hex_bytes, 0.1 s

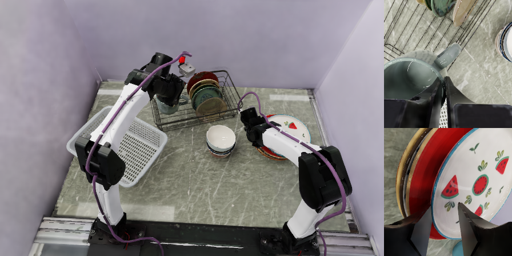R 311 823 491, 42 73 54, 76 -60 23, 37. L -65 662 566, 41 76 50, 73 5 -68, 7. Camera 903, -1 83 55, 100 1 0

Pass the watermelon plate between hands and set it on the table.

7FA7FC7FC8037FC7F997470A8C97338C07CB6E8FFF
